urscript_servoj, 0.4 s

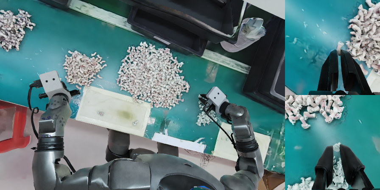R joints -29 -54 26 -14 11 48 51, 263 -141 35, 23 47 -85, 90 -43 1, 11. L joints 30 58 27 -5 -86 39 23, 158 397 38, 45 31 -83, 57 -82 0, 5. Camera 162 241 735, 6 -20 -98, 27 -94 20
servoj([-0.5067, -0.9423, 0.4572, -0.2511, 0.1963, 0.8448, 0.8934]) # right
rq_move(221) # right
servoj([0.5189, 1.0137, 0.4786, -0.0811, -1.5030, 0.6749, 0.4051]) # left
rq_move(239) # left

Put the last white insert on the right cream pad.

servoj([-0.5149, -0.9446, 0.4526, -0.2438, 0.2027, 0.8335, 0.9048]) # right
rq_move(241) # right
rq_move(249) # left
